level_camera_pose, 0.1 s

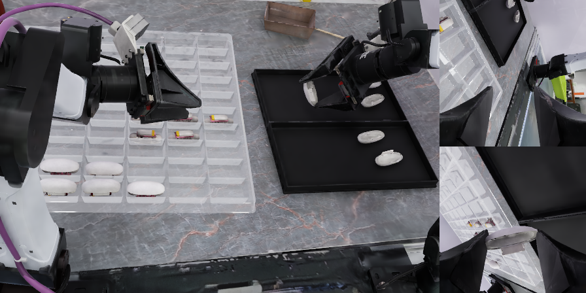R 284 623 674, -50 76 42, 65 65 -40, 56. L 36 573 550, 92 20 35, 31 -89 -32, 47. Camera 713, 12 77 63, 99 -16 0
R571656418450576542565565460056 L509643388592520535531411468047

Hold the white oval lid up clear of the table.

R565648418438559551565576492045 L511637394587509549520404482048
